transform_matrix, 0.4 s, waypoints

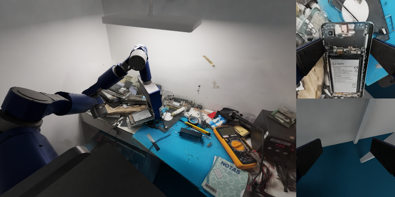R 570 -401 -212, 75 -2 -66, 0 -100 3, 86. L 505 360 57, 16 -10 -98, -47 -88 1, 78. Base. Head 41 38. Camera 101 37 526, 59 53 -61, 66 -75 -1
right matrix: 0.659 0.001 0.752 0.570 0.023 -1.000 -0.019 -0.401 0.752 0.030 -0.659 -0.212; gripper: 0.086
left matrix: 0.868 -0.470 0.162 0.505 -0.460 -0.883 -0.096 0.360 0.188 0.009 -0.982 0.057; gripper: 0.078
base: 0.000 0.000 0.000
head: 0.719 0.659

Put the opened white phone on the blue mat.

left matrix: 0.707 -0.703 0.080 0.488 -0.695 -0.711 -0.111 0.222 0.135 0.023 -0.991 0.062; gripper: 0.037
